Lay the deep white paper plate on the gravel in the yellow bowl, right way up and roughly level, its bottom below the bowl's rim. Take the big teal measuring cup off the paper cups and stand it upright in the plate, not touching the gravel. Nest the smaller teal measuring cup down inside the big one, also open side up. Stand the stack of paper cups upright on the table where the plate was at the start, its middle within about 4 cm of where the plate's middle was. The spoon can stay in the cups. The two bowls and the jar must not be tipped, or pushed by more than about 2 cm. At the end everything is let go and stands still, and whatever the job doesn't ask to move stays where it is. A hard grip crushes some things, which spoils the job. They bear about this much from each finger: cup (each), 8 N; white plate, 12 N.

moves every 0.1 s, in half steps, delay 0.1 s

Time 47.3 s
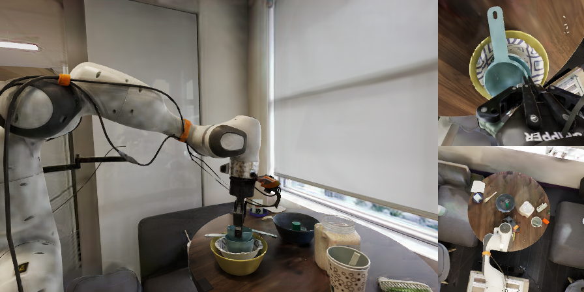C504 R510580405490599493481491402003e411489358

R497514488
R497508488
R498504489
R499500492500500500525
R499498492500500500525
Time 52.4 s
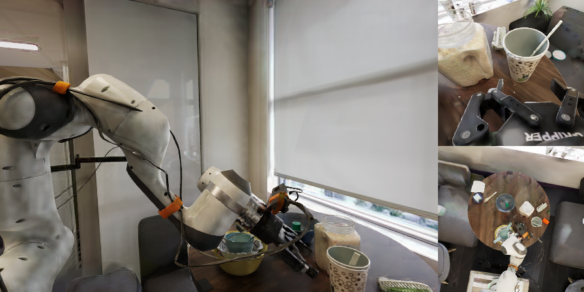C504 R556584377578560481476500403087e417490356

R496498499
R496498499
R496498499
R496498499
R496498499
R496498499
R515514496
R533528492
R551542490
R564548490
R566548494
R564540494
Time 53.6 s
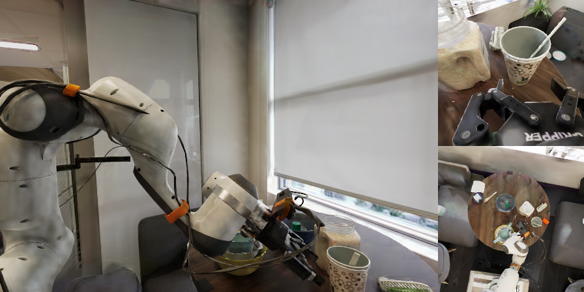C504 R561589375578560481476500403087e422491357

R557532497
R551522498
R540516499
R536514499
R533512499
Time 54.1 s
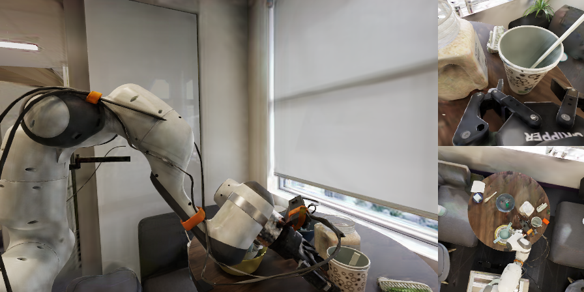C504 R568592373577560481476500403087e429494359

R531512498
R531512498
R530514497
R526512499
R519512501
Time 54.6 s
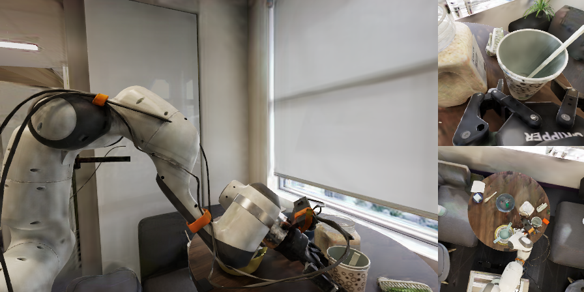C504 R571593372578560481476500403087e432495359

R515510503
R514508505
R512508504
R512508504
R510508503
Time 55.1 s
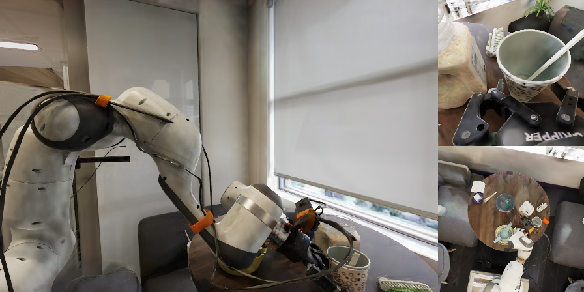C504 R572593373578560481476500403087e433495360

R509506501
R504502501
hold
hold
hold
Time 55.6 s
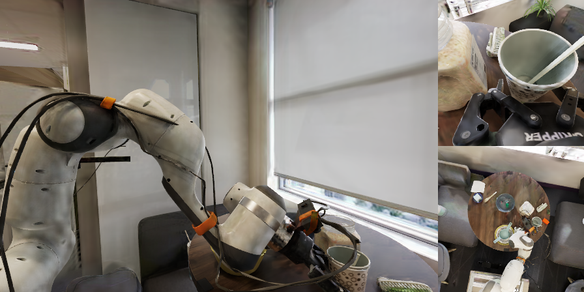C504 R573594373578560481476500403087e434496360

hold
R497498500500500500491
R497498500500500500491
R498498499500500500493
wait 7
R497488500
R497478500
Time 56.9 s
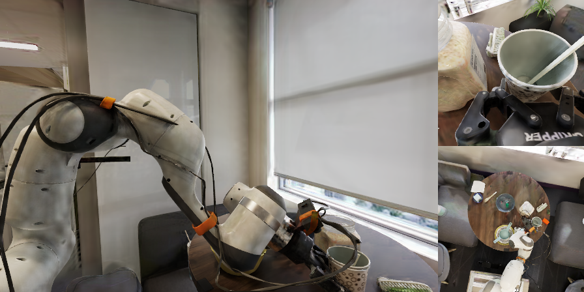C504 R573594373578560481476500403078e434496360

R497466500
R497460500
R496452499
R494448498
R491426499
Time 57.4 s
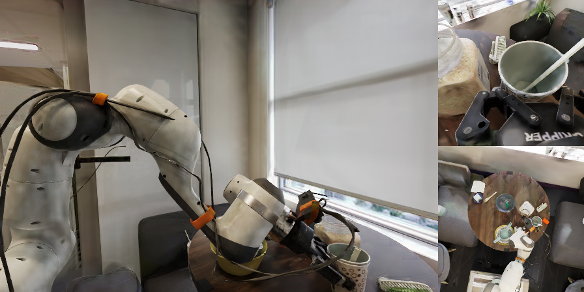C504 R574586373578559482476501403078e430494359

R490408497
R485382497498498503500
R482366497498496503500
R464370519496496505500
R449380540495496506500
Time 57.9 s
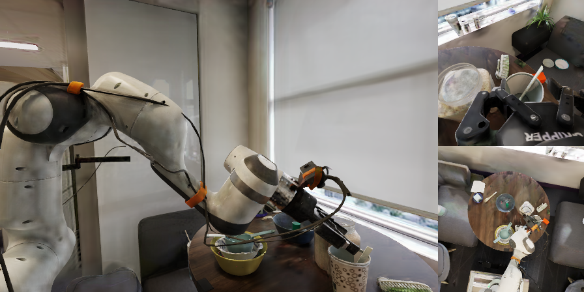C504 R576562374580558484479503402078e421491357

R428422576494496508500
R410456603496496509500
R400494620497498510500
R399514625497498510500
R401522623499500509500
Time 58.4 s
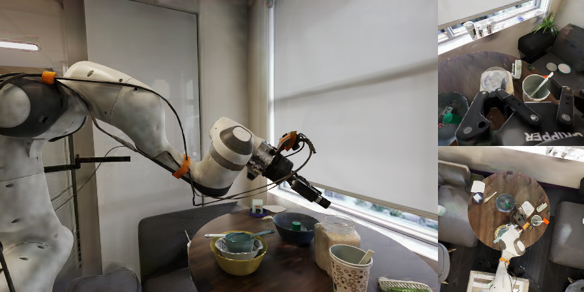C504 R564548395581558487484501401078e410488357

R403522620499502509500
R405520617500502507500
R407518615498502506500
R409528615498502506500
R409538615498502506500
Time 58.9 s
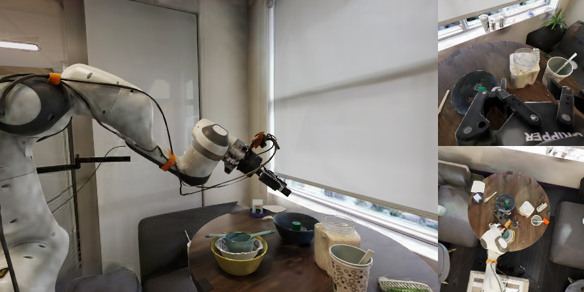C504 R548549421581558490487501401078e405488359

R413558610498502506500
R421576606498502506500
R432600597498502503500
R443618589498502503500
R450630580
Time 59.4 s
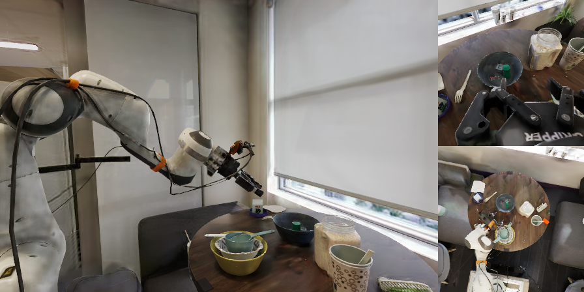C504 R533560443580559493490502401078e406489364

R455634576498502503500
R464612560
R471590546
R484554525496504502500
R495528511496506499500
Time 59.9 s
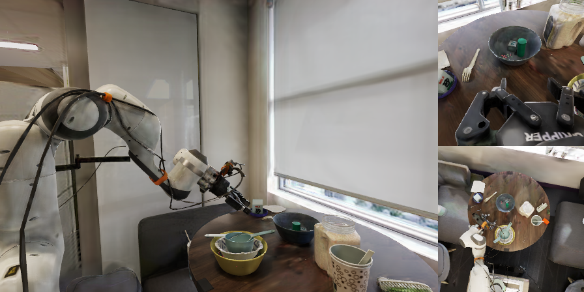C504 R525579455579561494491502400078e413490370

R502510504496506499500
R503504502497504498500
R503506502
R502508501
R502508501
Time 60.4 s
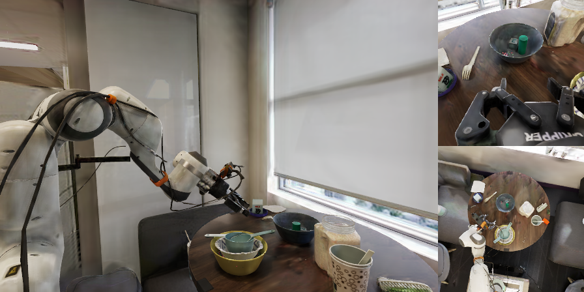C504 R525580455580560493490501400078e414491371

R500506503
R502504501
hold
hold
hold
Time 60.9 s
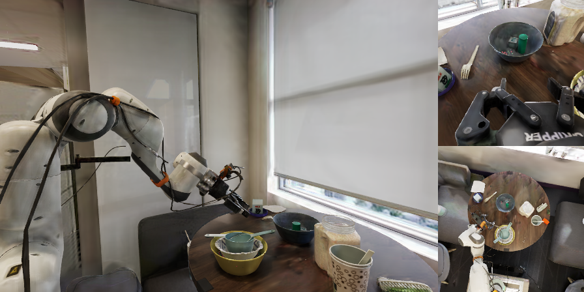C504 R526581455579560492489500401078e415491372

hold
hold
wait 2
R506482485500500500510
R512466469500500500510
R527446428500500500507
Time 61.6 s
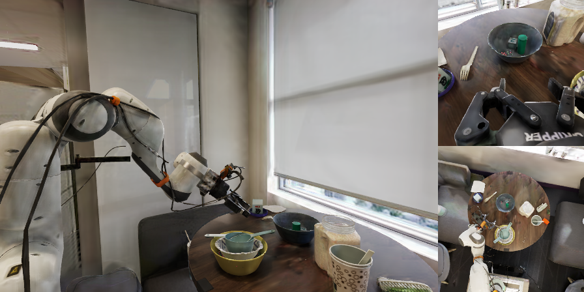C504 R527580454580560491488500401088e414491370

R538432394
R546444358
R545464332501498506500
R542488323500500507500
R539502323500498507500
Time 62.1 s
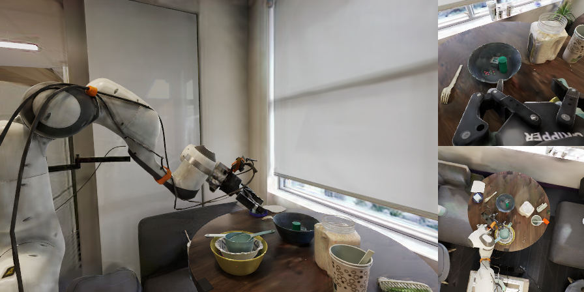C504 R540570430580559489486500401088e410489364

R539510331
R541512335500496503500
R542518337
R542524340
R540544353
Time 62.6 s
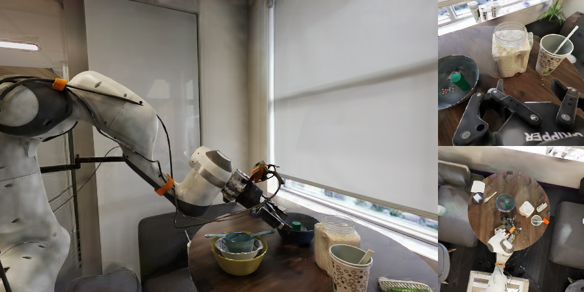C504 R551572398579559488485500401088e409488357

R540562363500496503500
R531572404
R526570437
R519544477
R514522501
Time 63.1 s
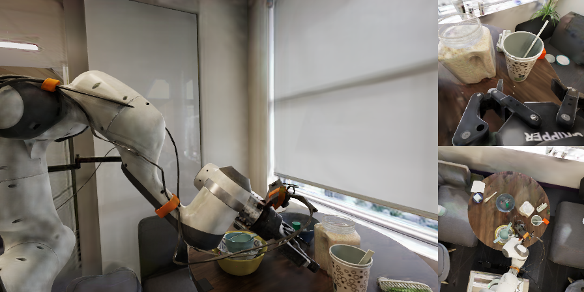C504 R556583376579560487485498401088e414489355

R509506509
R504500508
R501498508
R500500503
hold
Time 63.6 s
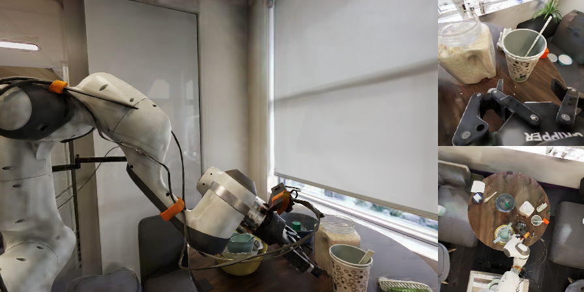C504 R558583377579560489486500401088e417490356

hold
hold
hold
hold
hold
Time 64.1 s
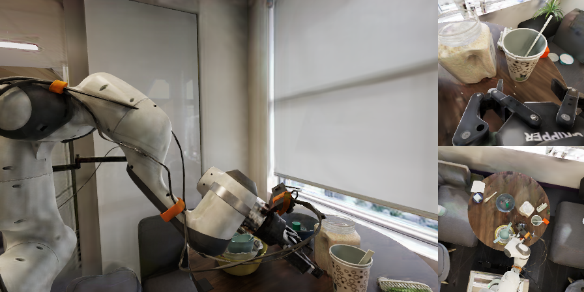C504 R558584377579561490487500401088e418490356

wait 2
R518516499
R536530499
R552542496
R560548496
R558544498
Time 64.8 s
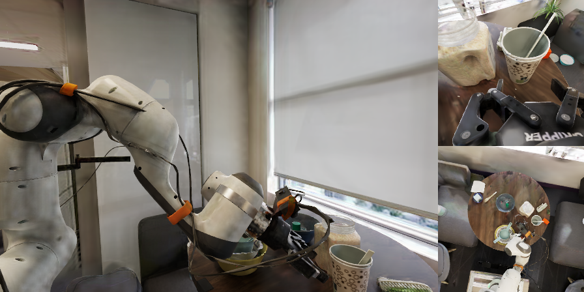C504 R562588376579560489486500401088e423492357

R553532499
R547522500
R540512499
R528506498
R523504499
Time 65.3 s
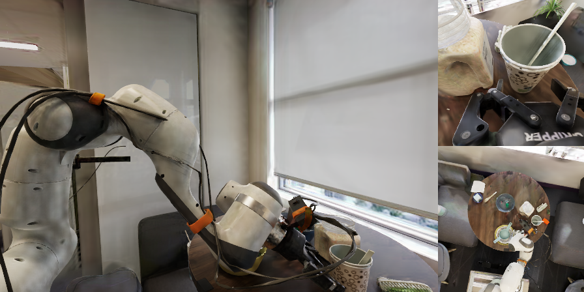C504 R570593376579561489486500401088e432495358

R520502500
R521502498
R521504498
R520504497
R514504498
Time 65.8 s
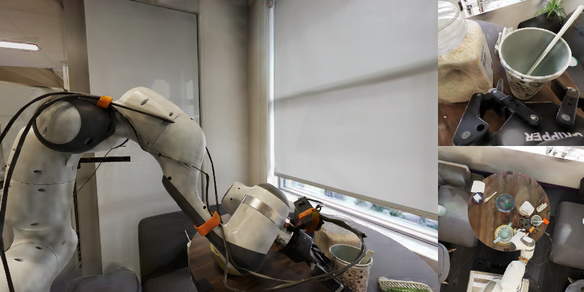C504 R573593375579560489486500401088e435496359

R508502499
R504500501
hold
hold
hold
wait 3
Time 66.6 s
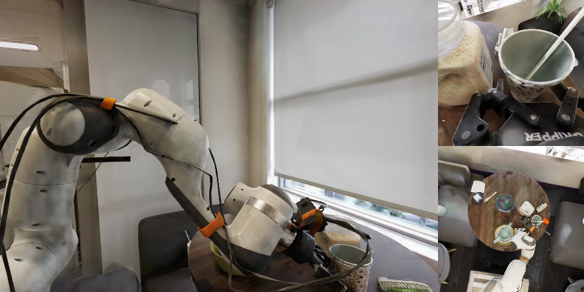C504 R574594375579560489486501401088e436497359

hold
hold
hold
R502500501498500499490
R503500500498500499490
R504492498498500499493
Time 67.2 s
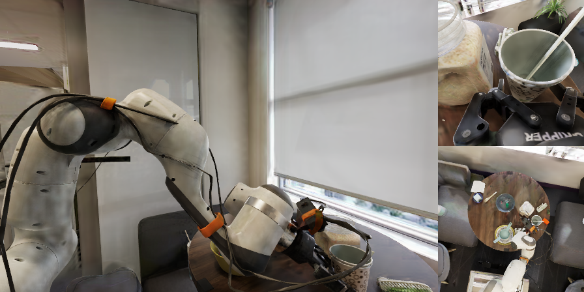C504 R574594375579561490487501401077e436497359

R504486498
R502478497
R500474500
R497470500
R493466500
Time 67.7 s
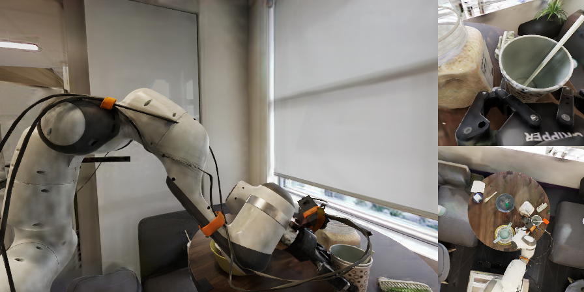C504 R576591375579560489487500401078e436497359

R491464499
R490464497
R487466498
R485468497
R482476497
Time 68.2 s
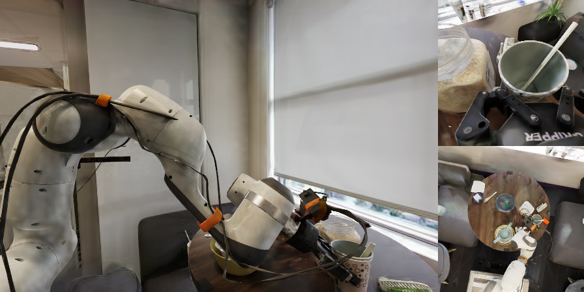C504 R577586375580560489487500401078e434496358

R481484496
R481492496
R479496495
R479496495
R481496496
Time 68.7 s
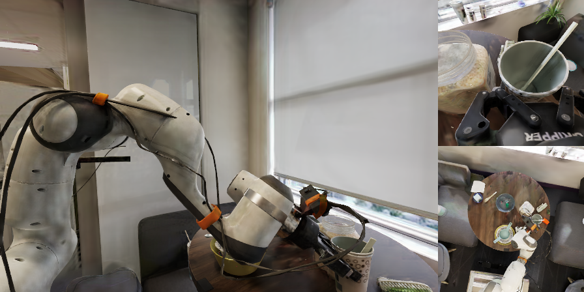C504 R577585375580560489487500401078e433496358

R485496497
R491498499
R497500498
hold
hold
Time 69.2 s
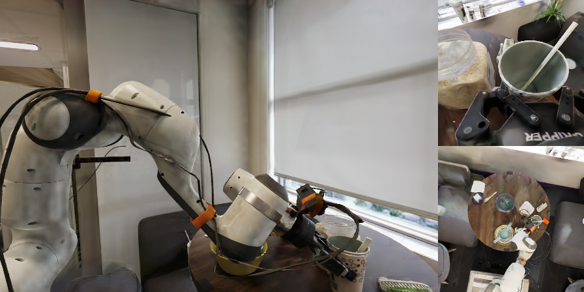C504 R574584375579560490487500401078e431495358

R504500501
R504500501
R504500501
R503500500
R503500500
R503500500
R503500500
R503484500
R504466501
R503436500
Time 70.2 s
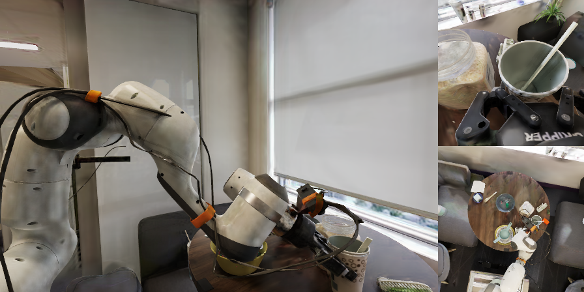C504 R575583375579561489486500401078e430494357

R500410500
R494384501
R486370505
R465380531
R446396557
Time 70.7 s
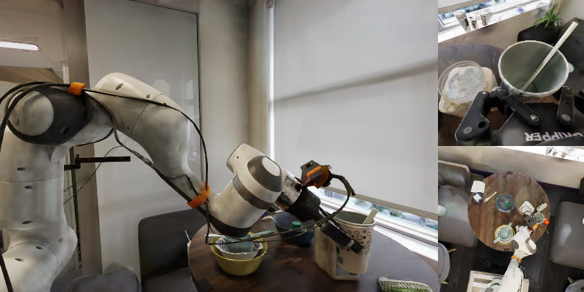C504 R577562376580559489486501401078e423492357

R426428585
R417452600
R412472607
R415482607500500503500
R418486606
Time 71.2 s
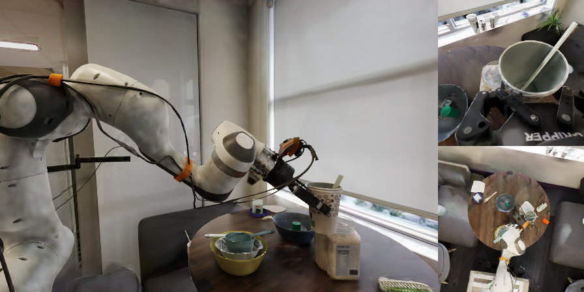C504 R565552395579560490488499401078e412489357

R419486604
R421486606
R421484606
R422490607504502498500
R424498605
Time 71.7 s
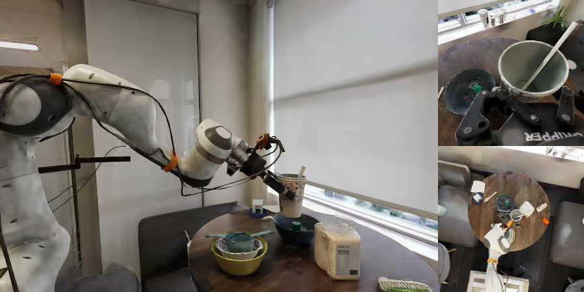C504 R550550418579561490489498401078e406488359

R426516602
R430532600
R437552593
R448566588
R460584582
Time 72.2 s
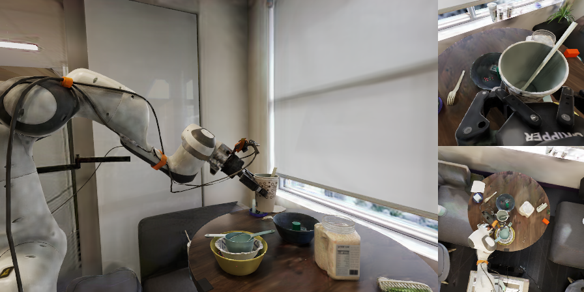C504 R535557437578562491490499401078e405488362

R465594579
R469600576
R471602578
R477586570504500495500
R484568560504500495500
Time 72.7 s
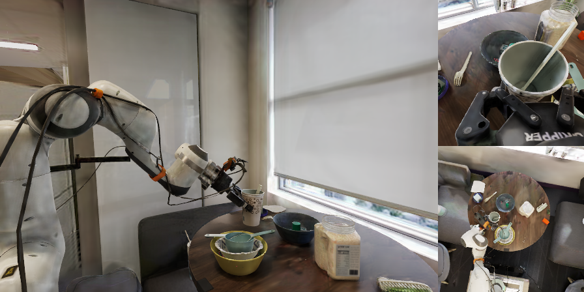C504 R526577450578562490489498401078e411490368

R498536540505500494500
R507510527505502494500
R516492519505502494500
R515486516505502494500
R515486516505500494500
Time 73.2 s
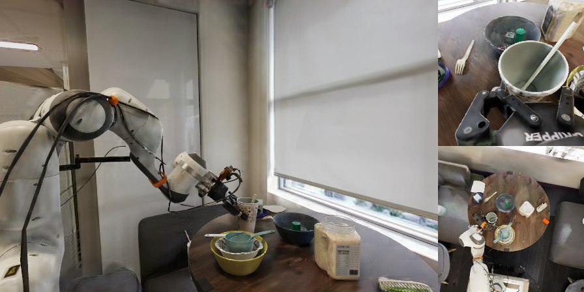C504 R524583453577562490489498401078e415491371

R514490515505500494500
R512494514504500495500
R507498510
R505500506
hold
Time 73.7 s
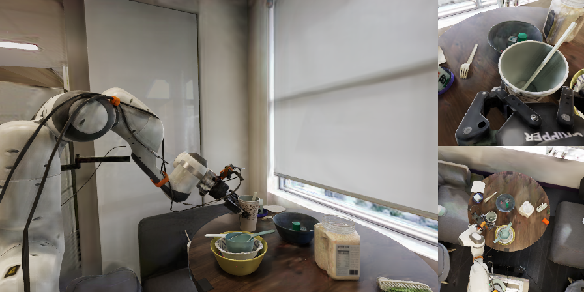C504 R525581455579561491489500401078e415491372

hold
hold
hold
hold
R500516497
R500528497
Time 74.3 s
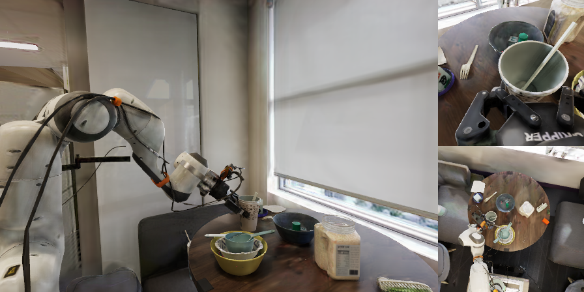C504 R526581455579560491489500401078e416492372

R497538498
R497534498
R495532496
R495526496
R495524496
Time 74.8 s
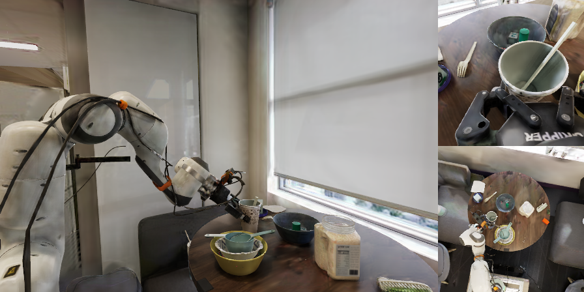C504 R526586456579560491489500401078e418492374

R494520495
R494522495
R494522495
R494524495
R492520494
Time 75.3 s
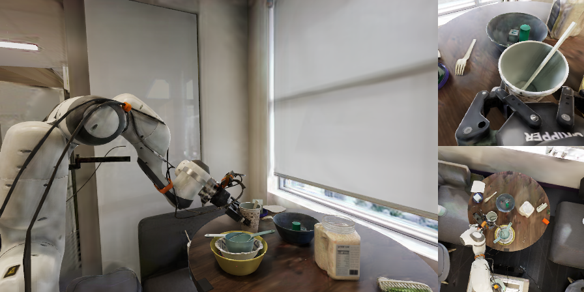C504 R527590456579560491489500401078e420493375

R492514494
R492510494
R492508494500500500510
R492508494500500500510
R492506494500500500507
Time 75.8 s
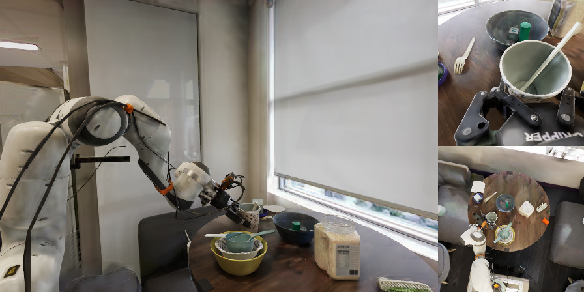C504 R526591456579560491489500401088e420493375

R492504497
R496500499
R497498500
R497496500
R497496500
R497496500
R498496499
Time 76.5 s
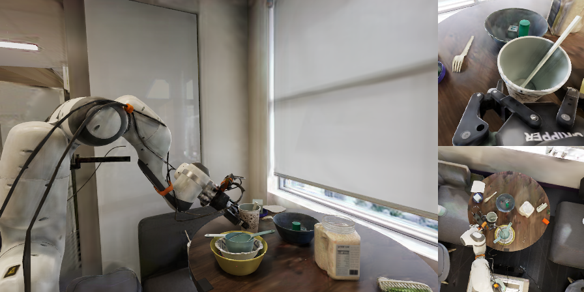C504 R526592455579560491489500401088e420493375

R500496497
hold
hold
hold
hold
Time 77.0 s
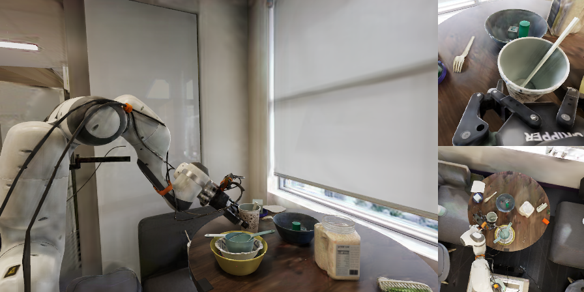C504 R525591455579560491489500401088e420493375

hold
R494502498
R486502495
R475498494
R466494495
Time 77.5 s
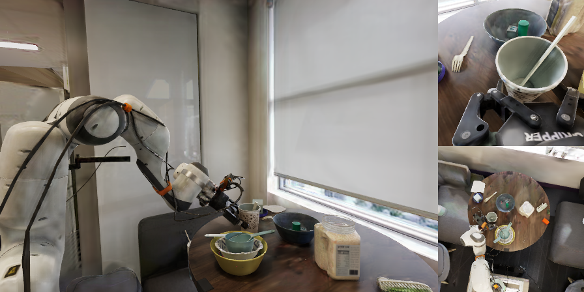C504 R524592455579560491489500401088e419493374

R454482499
R444474502
R433454503
R428438504
R430428501
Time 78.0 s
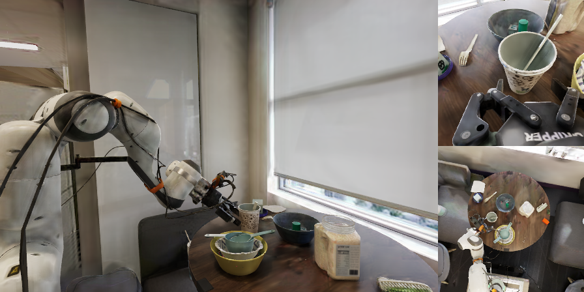C504 R516587456580560493490502401088e412491371

R435424497
R456446493495502504500
R473472490495502504500
R487492491493502503500
R493506493492502504500
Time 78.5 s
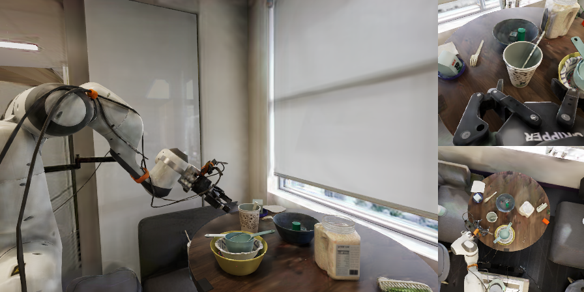C504 R508576457581559493490503401088e404489367

R494508495494502505500
R495506496494500505500
R497504500
hold
hold
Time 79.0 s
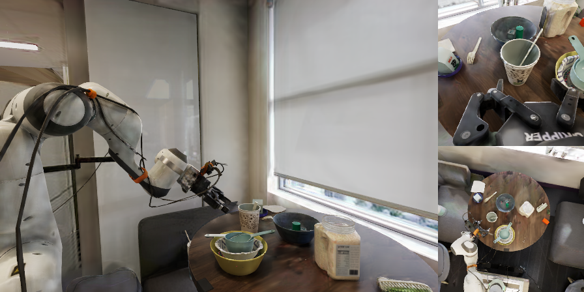C504 R507577456579560492490500401088e404489367

R504498501
R506498502
R505498504
R504498505
R502500504
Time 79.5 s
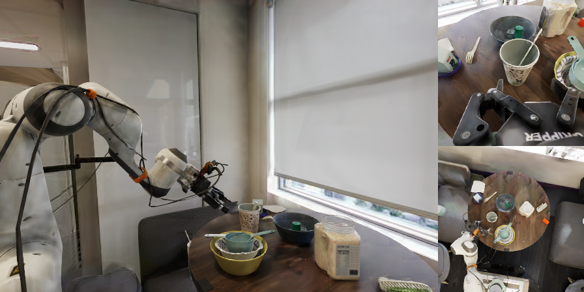C504 R507577456579560491489500401088e404489367

R502500504
R500502503
R500502503
R500504503
hold
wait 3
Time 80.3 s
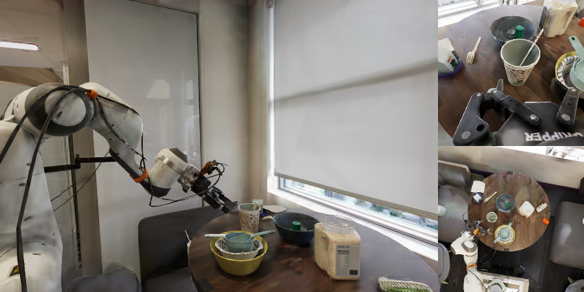C504 R508577456579561491489500401088e404489367

hold
hold
hold
hold
hold
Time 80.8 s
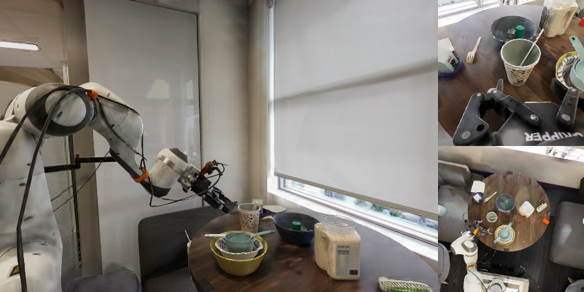C504 R508577456579561491489500401088e404489367

done
